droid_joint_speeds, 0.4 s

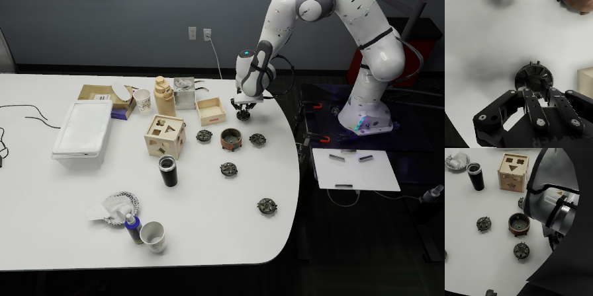R joints -12 45 -5 -126 16 170 51, 474 -167 47, -2 0 -100, 99 11 -2, 22. Camera 533 977 1140, 3 -64 -77, -100 -4 0

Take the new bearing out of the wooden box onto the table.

[-0.01, 0.01, 0.01, 0.00, -0.01, 0.01, -0.01, 1.00]
